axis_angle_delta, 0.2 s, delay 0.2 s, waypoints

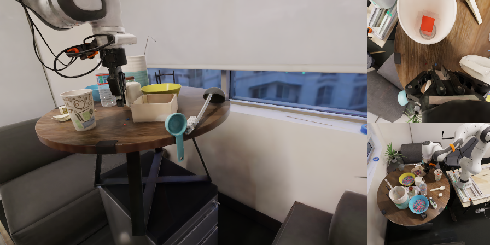R 455 -64 67, -1 -2 -100, 73 68 -2, 26. Camera 95 -598 223, 73 57 -37, 60 -80 -6

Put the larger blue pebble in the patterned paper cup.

position: 0.1 0.4 -0.6; rotation: 0.80 -0.18 -0.57 1.6; gripper: 2.6
